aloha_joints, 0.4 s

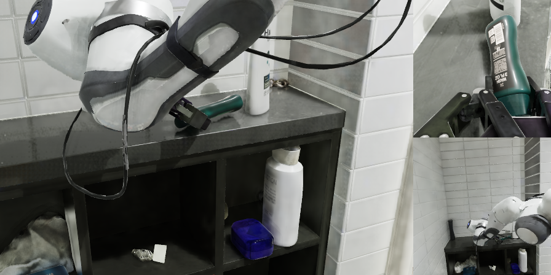R joints 21 81 -26 -44 -28 105 -53, 759 -69 18, -2 -82 -58, -98 14 -17, 41. Camera 245 499 294, 60 -70 -38, -76 -65 1
[0.362, 1.408, -0.448, -0.761, -0.489, 1.836, -0.931, 0.47]

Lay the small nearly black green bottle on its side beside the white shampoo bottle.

[0.380, 1.412, -0.467, -0.780, -0.512, 1.868, -0.874, 0.01]
